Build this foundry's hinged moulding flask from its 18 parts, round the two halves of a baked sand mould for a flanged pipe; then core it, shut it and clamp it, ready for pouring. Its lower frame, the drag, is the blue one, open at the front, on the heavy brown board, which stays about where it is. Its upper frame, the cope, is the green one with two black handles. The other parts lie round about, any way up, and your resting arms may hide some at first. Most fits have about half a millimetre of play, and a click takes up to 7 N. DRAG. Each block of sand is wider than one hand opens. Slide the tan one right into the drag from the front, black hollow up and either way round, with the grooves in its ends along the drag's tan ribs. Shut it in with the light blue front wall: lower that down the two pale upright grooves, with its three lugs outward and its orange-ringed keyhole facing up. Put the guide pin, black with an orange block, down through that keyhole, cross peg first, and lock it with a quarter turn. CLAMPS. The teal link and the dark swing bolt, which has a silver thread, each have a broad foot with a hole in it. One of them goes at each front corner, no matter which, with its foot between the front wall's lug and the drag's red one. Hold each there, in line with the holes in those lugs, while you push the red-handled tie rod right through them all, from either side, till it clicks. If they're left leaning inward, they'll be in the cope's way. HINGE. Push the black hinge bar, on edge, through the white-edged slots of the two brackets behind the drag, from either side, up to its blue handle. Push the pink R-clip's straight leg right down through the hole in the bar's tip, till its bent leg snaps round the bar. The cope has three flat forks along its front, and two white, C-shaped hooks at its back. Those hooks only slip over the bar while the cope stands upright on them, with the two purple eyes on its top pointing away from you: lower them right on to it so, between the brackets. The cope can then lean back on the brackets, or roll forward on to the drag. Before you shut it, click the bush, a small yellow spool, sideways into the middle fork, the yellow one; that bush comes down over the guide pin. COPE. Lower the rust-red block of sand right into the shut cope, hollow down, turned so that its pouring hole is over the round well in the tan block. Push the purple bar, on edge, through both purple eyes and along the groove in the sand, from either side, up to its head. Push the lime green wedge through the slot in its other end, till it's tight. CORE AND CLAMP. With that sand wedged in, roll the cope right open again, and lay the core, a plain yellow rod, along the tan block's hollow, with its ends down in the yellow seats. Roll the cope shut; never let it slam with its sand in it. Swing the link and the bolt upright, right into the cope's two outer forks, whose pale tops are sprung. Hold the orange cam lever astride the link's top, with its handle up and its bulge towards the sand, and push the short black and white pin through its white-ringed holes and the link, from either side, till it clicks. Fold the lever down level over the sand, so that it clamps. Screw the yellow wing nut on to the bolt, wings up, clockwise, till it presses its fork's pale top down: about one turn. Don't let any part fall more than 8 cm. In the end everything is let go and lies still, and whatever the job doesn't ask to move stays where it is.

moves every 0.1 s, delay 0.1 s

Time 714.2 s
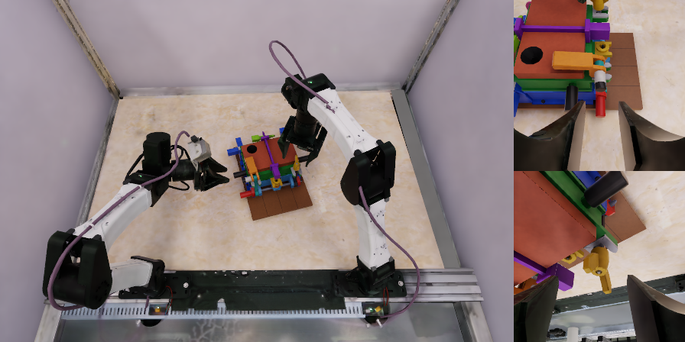C560 R520705374501600496592498462067 L469696355594524526527497404033

R501508499496467499500
R501508499496468499500
R501507500497468500500
R501507501497476499500
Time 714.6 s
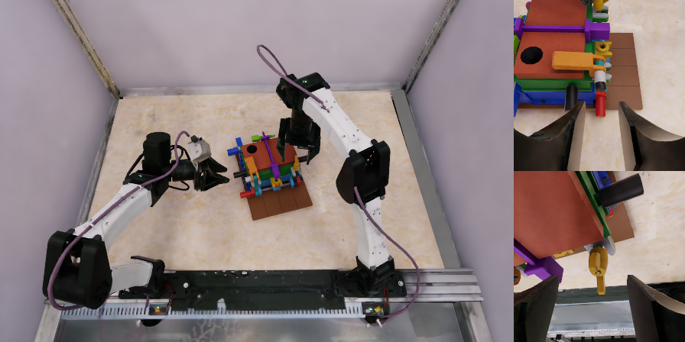C560 R519705373502600496600498491067 L469696355594524526527497404033

R502507501497483499500
R501507501497490499500
R501508501497493499500
R501508501497495499500
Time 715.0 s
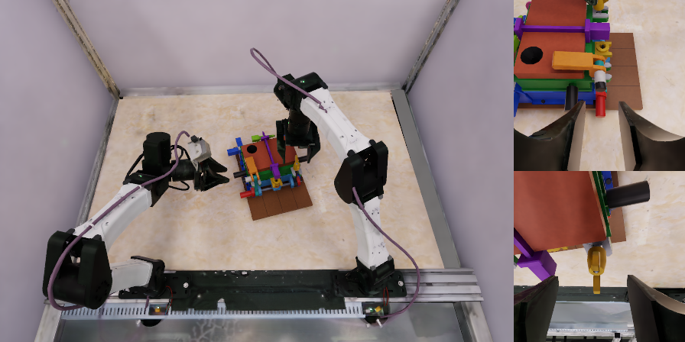C560 R519704373502600497600498502067 L469696355594524526527497404033

R501508501496496499500
R500508501497497499500
R500505501498498499500
hold
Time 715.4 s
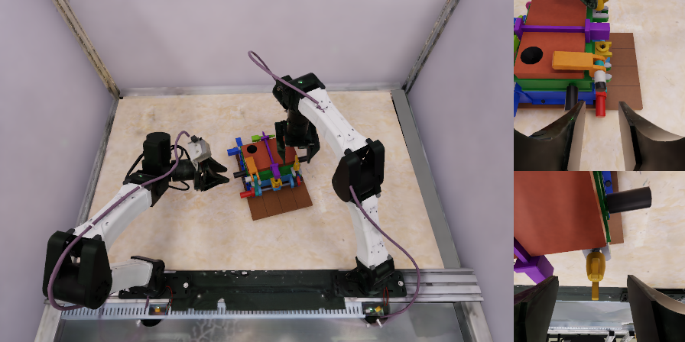C560 R519707373503600494600497506067 L469696355594524526527497404033

hold
hold
hold
hold
